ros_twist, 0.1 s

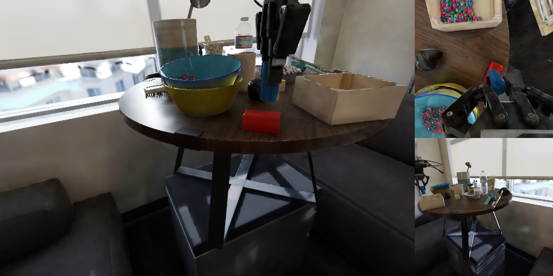R 428 221 96, 1 0 -100, -85 53 -1, 30. Camera 213 494 162, 73 -49 -47, -58 -82 -5

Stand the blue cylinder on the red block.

twist: {linear: {x: 0.003, y: 0.010, z: -0.003}, angular: {x: 0.00, y: 0.00, z: 0.00}}
gripper: {position: 0.000}
